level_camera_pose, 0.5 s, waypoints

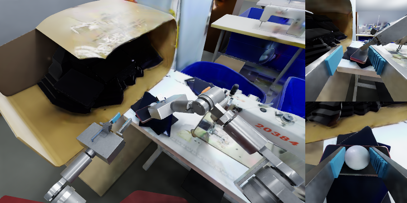R 8 519 480, -45 64 62, 81 1 58, 45. L -121 472 363, 51 3 86, 86 -2 -51, 50. Base. Head 9 46. Camera 586, 0 72 70, 100 0 0
R502630370455564562581501558045 L470618341551503586586498449050 B500500500 E500500

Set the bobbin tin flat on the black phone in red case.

R501633371455564562581500558038 E499500
